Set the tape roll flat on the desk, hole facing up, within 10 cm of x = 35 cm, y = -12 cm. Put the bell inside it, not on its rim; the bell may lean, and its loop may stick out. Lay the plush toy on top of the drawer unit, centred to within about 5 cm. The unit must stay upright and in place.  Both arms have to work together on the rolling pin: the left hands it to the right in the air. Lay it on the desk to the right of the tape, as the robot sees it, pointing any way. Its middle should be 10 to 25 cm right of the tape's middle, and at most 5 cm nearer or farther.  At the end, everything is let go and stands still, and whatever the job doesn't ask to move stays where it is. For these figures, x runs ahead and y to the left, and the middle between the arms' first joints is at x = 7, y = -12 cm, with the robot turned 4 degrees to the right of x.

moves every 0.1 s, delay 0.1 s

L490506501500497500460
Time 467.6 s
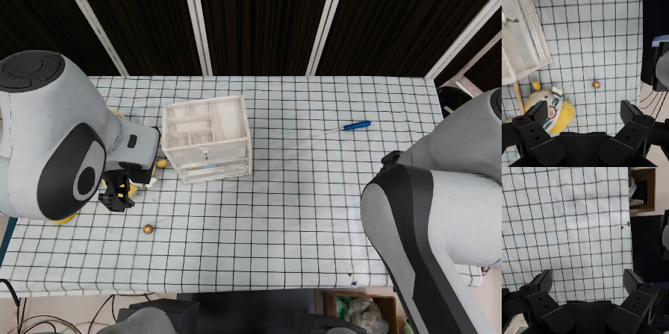C569 R565643285499600500489500401085e555557167 L440644295497600497491497400085e432557180

L479512503500494500460
L467520504501491500460
L457527505501489501466
L453532504500488501481
L464527503499491501492
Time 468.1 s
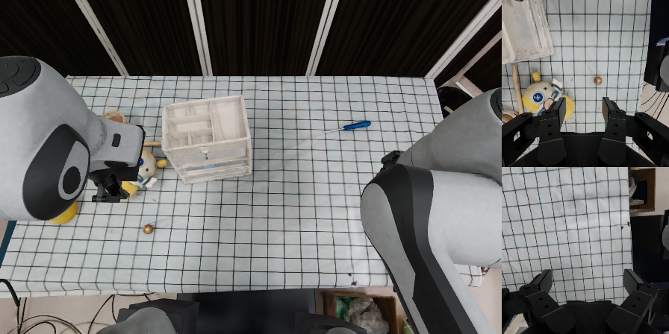C569 R565643285499600500489500401085e555557167 L432647296499600498499498400040e432556181

L465527503499491502500
L463528505499491502500
L458530505499490502500
L465526503499492502500
L464528503499491502500
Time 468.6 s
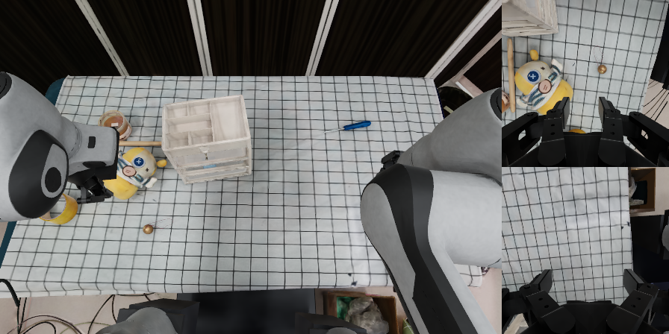C569 R565643285499600500489500401085e555557167 L418656298500600499513499401035e434554186

L462528504499491502500
L457531504499489502500
L464526502499491502500
L463528502499491502500
L462528503499490502500
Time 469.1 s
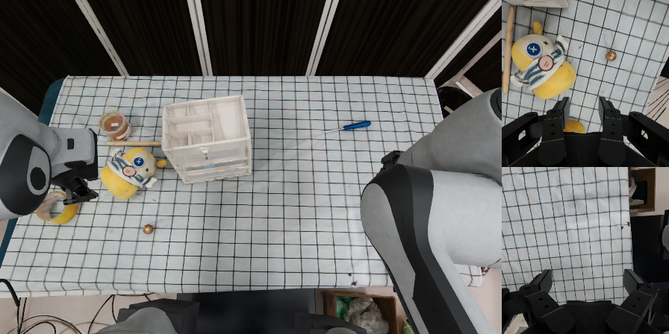C569 R565643285499600500489500401085e555557167 L407663299500600500523500403035e434551194

L458530504499489502500
L465525503498491502500
L463526504498491502500
L460526506498490502500
L455527507498489502500
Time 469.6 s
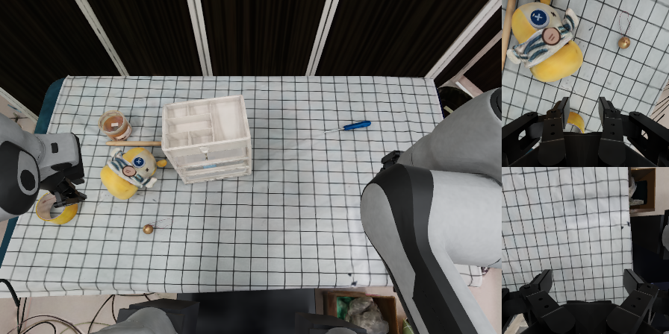C569 R565643285499600500489500401085e555557167 L395671300500600501534500406035e431550203

L462523505498491501500
L461525506498490501500
L461527507498490501500
L457529507499488501500
L466525506498490500500
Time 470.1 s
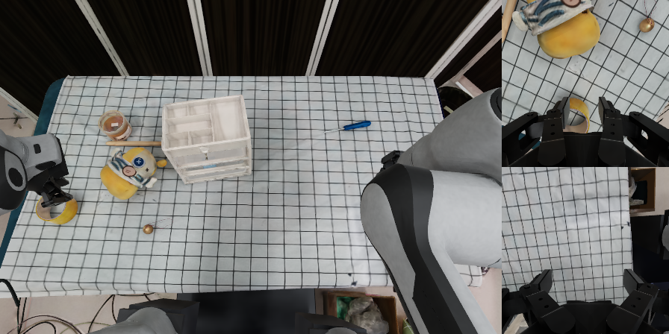C569 R565643285499600500489500401085e555557167 L380678302499600501545501411035e427549216

L465526507499489499500
L464527509499489499500
L459529509500488499500
L466526507499491499500
L465527506499492499500
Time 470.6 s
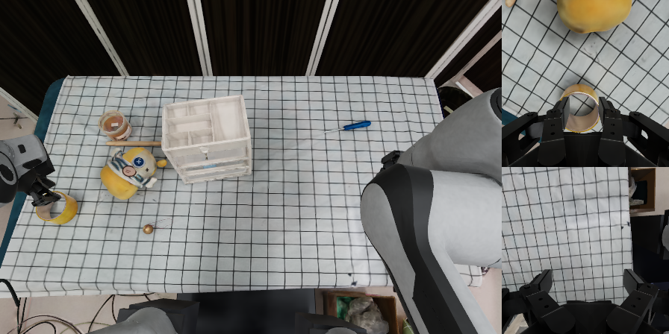C569 R565643285499600500489500401085e555557167 L368686303499600500557501418035e423551228

L467525507499492499500
L468524507500492499500
L470522506500493499500
L474520505500494500500
L481516504500496500500
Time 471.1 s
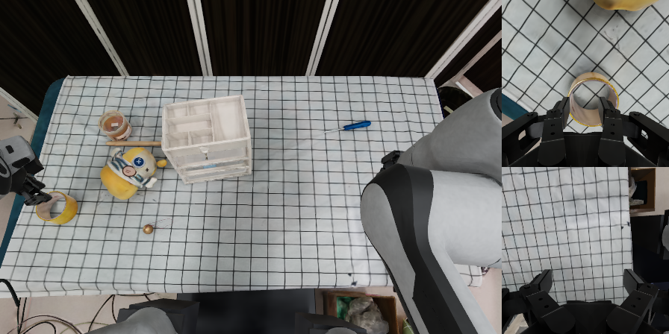C569 R565643285499600500489500401085e555557167 L359692304500600500564500423035e419554237

L485513504500497500500
L487512504500497499500
L487511503501497499500
L487511502501497499500
L487512502
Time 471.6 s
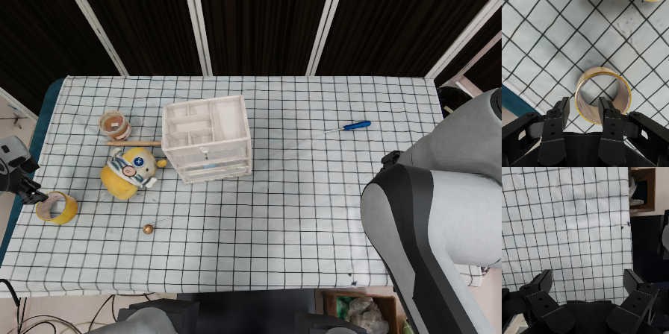C569 R565643285499600500489500401085e555557167 L354694305499600500567500426035e416556242

L487512502500497499500
L489511503
L492510503
L494509503
L496508502
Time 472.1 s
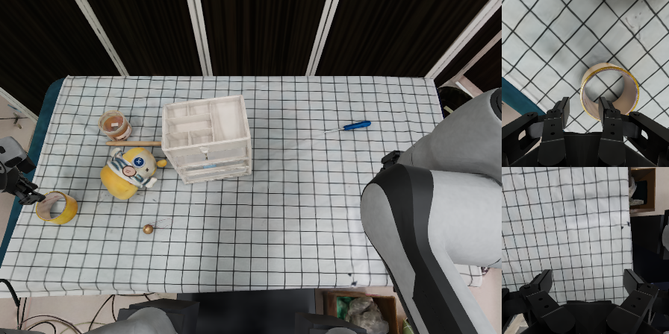C569 R565643285499600500489500401085e555557167 L351696305499600500569500428035e415557244

L497507502
L497506501
L497506501
L498505501
L499503501
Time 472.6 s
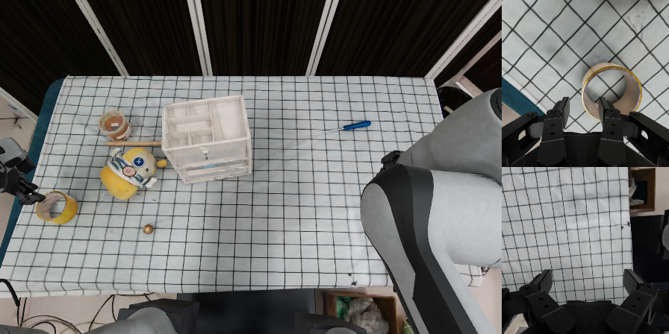C569 R565643285499600500489500401085e555557167 L351697305500600500569499428035e415558246

L500501502
hold
L501498501
hold
hold
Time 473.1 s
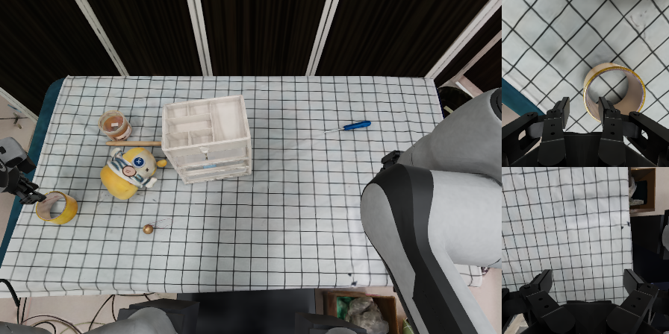C569 R565643285499600500489500401085e555557167 L350698306500600500569499428035e414558247

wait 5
L503506500
L504513500
L504513499
L503518497
L502520496
L501520496
L501519497
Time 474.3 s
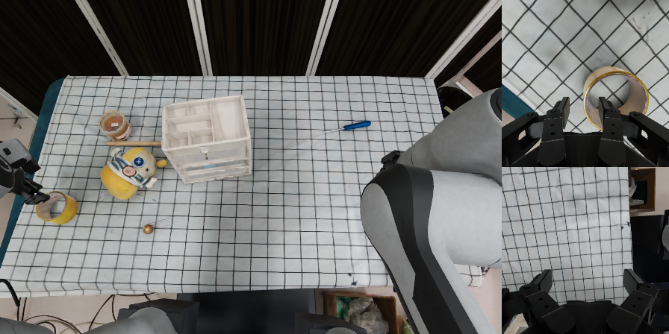C569 R565643285499600500489500401085e555557167 L351702307501600500569500428035e413559249

L501515497
L501513498
L500512498
L500513498
L500514498
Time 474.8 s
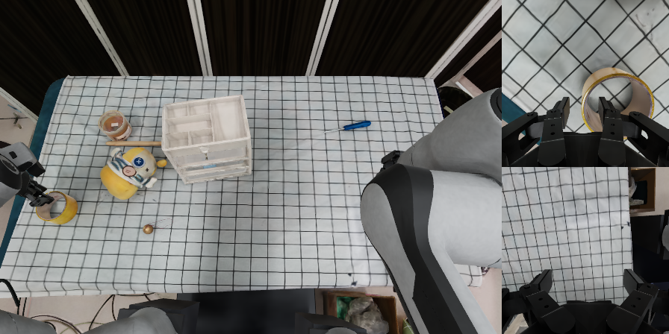C569 R565643285499600500489500401085e555557167 L352705306501600500569500428035e412561251

L500512498
L500509498
L499506499
L499505499
L499504499
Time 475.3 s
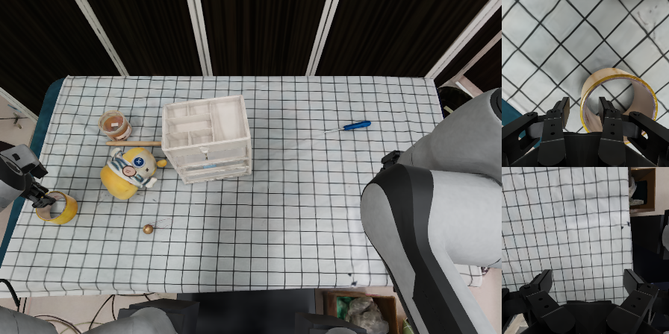C569 R565643285499600500489500401085e555557167 L352707306501600500569500428035e411562252

L499504499
L500504499
L500504500
L500503500
hold
hold
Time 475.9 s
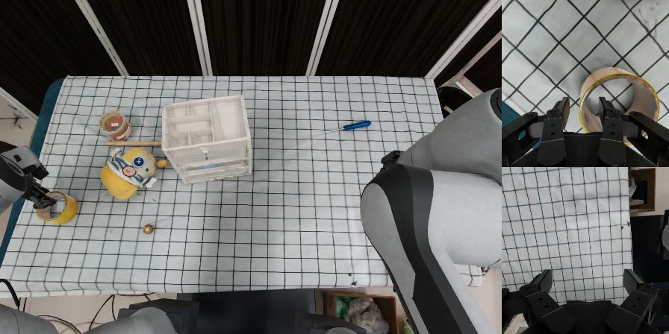C569 R565643285499600500489500401085e555557167 L352708306500600500569500428035e411562253

hold
hold
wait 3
L500499501500500500464
L500499500500500500464
L500499500500500500466
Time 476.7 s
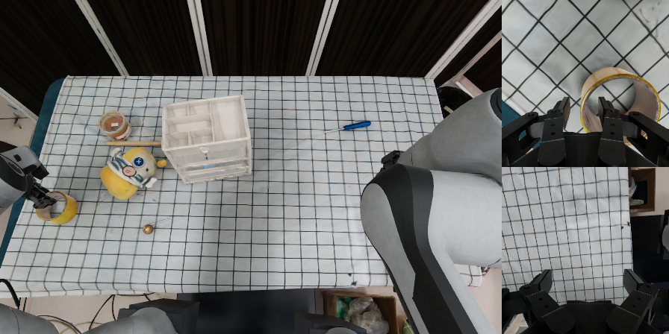C569 R565643285499600500489500401085e555557167 L351708306500600500569500428027e411562253

L501499500500500500481
L501500500500500500493
L501500500500500500493
L501500500500500500493
L501500500
L501500500
L501500499
L501500499
L506492497
L512485496500499500493
L526481491500498500493
L539479485500496500493
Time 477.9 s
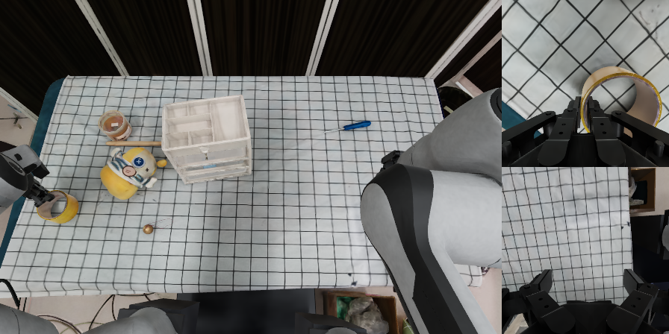C569 R565643285499600500489500401085e555557167 L353707307500600500569500428008e413561252

L548478479499495500493
L540481479499496501493
L540482479500496501493
L540483478500496501493
L543483477500495502493
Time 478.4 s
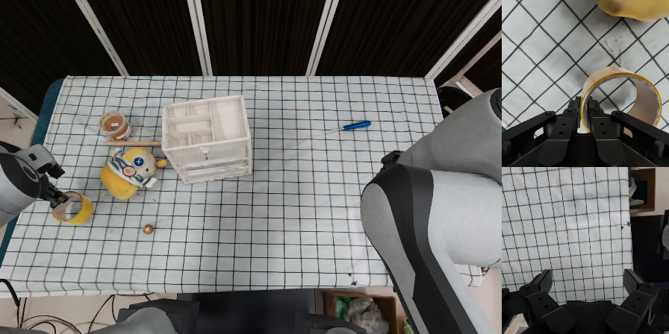C569 R565643285499600500489500401085e555557167 L366703304502600500572499431008e418557245

L536485480500496502493
L538484482501496502493
L540484482501495501493
L545484482501494502493
L537486485501495501493
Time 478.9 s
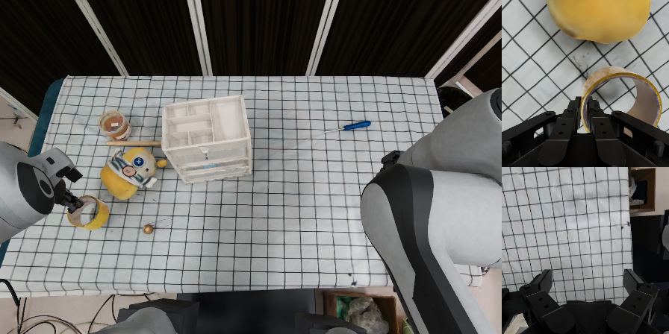C569 R565643285499600500489500401085e555557167 L382700299501600499577499436008e423552234

L540486486501492501493
L542486487501489501493
L547486486500487502493
L539487487500490502493
L540487487500489502493
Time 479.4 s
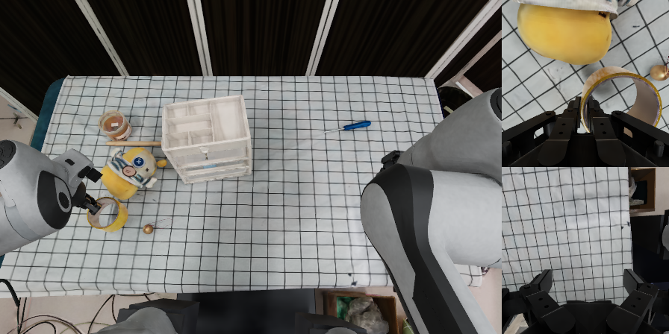C569 R565643285499600500489500401085e555557167 L395697297501600500583499445008e426550225

L541486486500488501493
L546486486499486501493
L537487487499489501493
L539487487499488502493
L540487487499487501493
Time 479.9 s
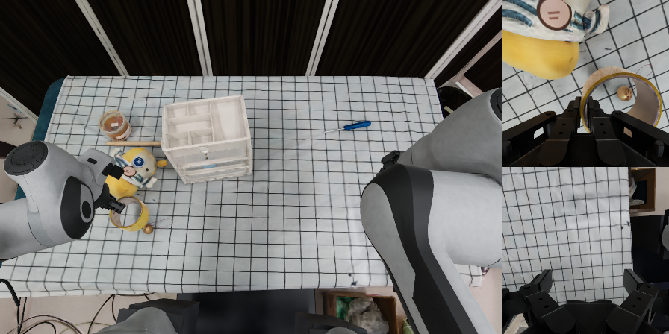C569 R565643285499600500489500401085e555557167 L411694295501600500591499459008e431549216

L545487486499485501493
L537489487500488501493
L539488487500488501493
L541488486500486500493
L545488486500484500493
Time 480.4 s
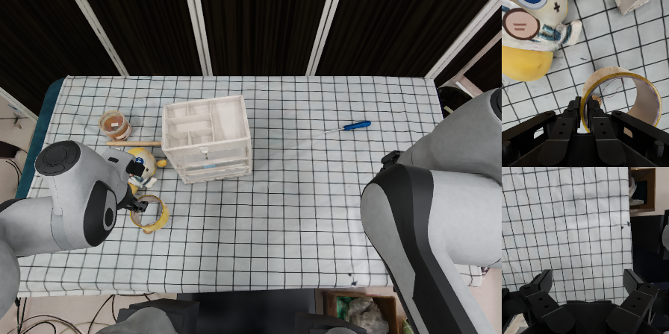C569 R565643285499600500489500401085e555557167 L424691294500600500596500472008e434549210

L537489487500487501493
L537491486500487501493
L538494486500486501493
L543496485500484501493
L534497486499488501493
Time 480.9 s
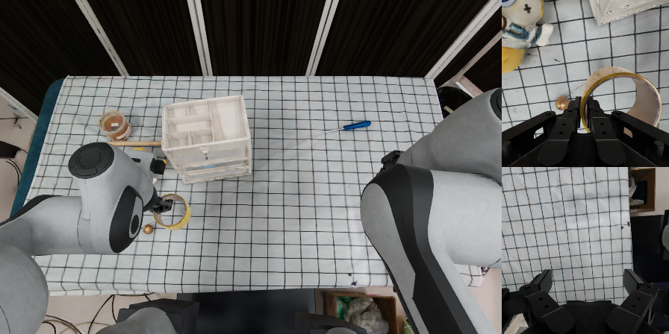C569 R565643285499600500489500401085e555557167 L440689292501600500599499488008e436549205

L535500486499489501493
L536502486499490501493
L541505486500490501493
L533505488500492501493
L533510489500492501493
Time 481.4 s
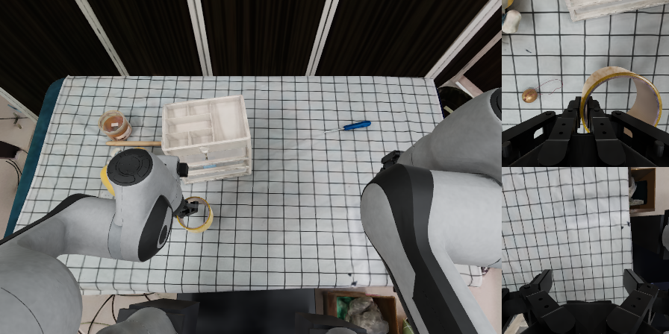C569 R565643285499600500489500401085e555557167 L457690289500600500600500500008e438550204

L534515491500491500493
L539520491500490500493
L533519492499492500493
L536520493499492500493
L539520494499492500493
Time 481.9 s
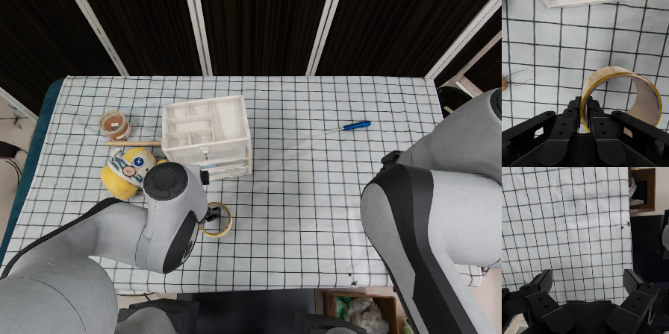C569 R565643285499600500489500401085e555557167 L467693285500600501600500508008e441549208

L545521495499491500493
L538518496498493500493
L536518496498493500493
L532517498499493500493
L529516498500494500493
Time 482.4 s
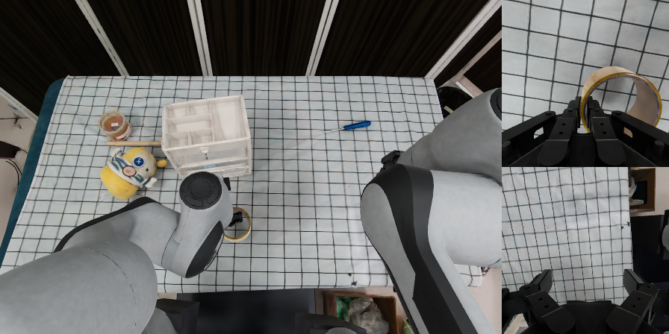C569 R565643285499600500489500401085e555557167 L482700283501600500598499517008e445550218

L526515499500495501493
L521513500499496501493
L516511501499496501493
L511511503
L507512503
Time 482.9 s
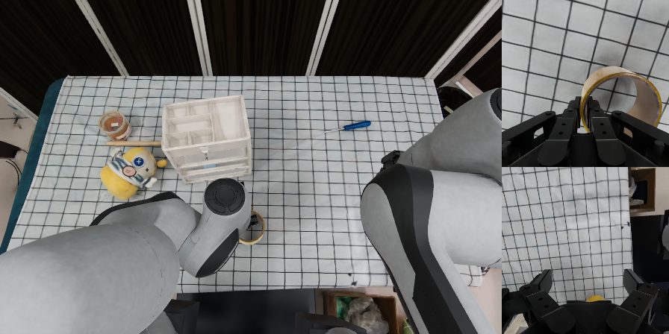C569 R565643285499600500489500401085e555557167 L490703281500600500598500522008e447551226

L505512503
L505513503
L505513503
L504511503500498500493
L502509503
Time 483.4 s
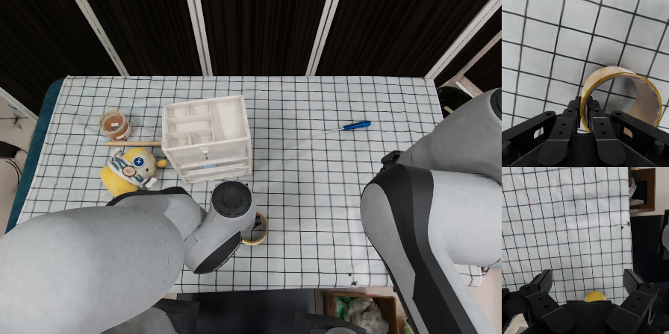C569 R565643285499600500489500401085e555557167 L492706281500600500597500523008e447552232

L500506504
L499504504
L499503505
L499503505
L499503504
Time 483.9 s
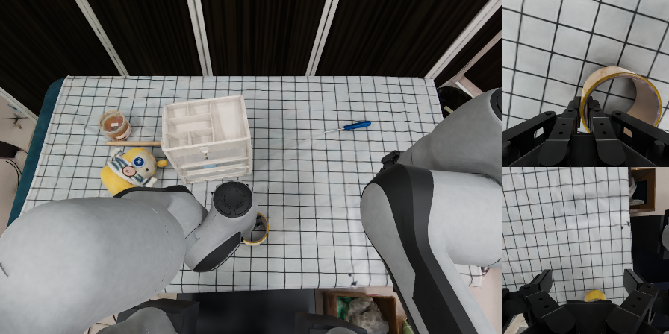C569 R565643285499600500489500401085e555557167 L492707281500600500597500524008e448552234

L500503502
L500502500
hold
hold
hold
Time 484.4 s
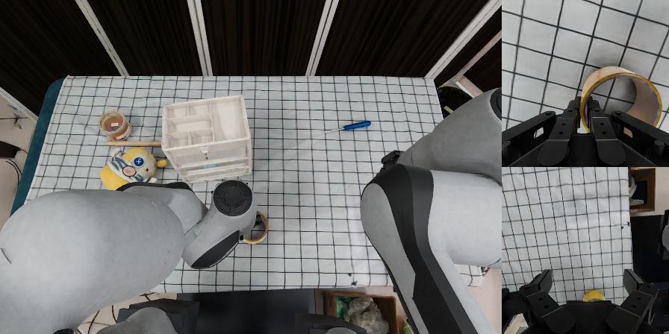C569 R565643285499600500489500401085e555557167 L492708282500600500597500524008e447553236

L500500499500500500523
L500500499500500500523
L500500499500500500523
L500500499500500500513
hold
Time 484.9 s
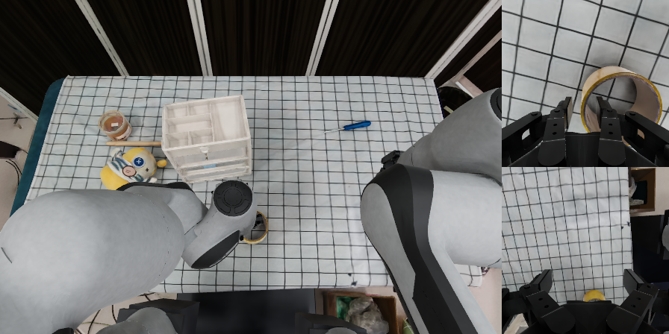C569 R565643285499600500489500401085e555557167 L492708282500600500597500524030e447553236

hold
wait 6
L500489500
L500478500
L490463503
L478450507
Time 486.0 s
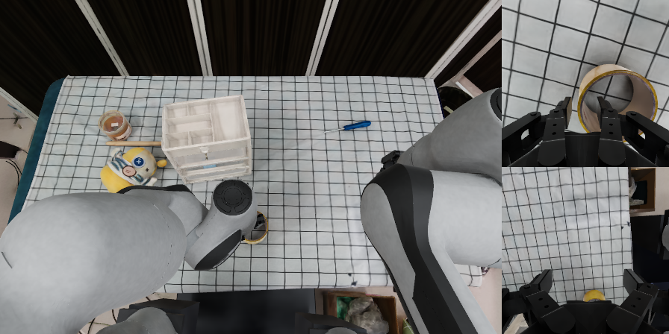C569 R565643285499600500489500401085e555557167 L493707281502600499597499525031e447552233

L463451510502502502500
L455457510503502502500
L451468507
L449477503501497500529
L449483501500492499529
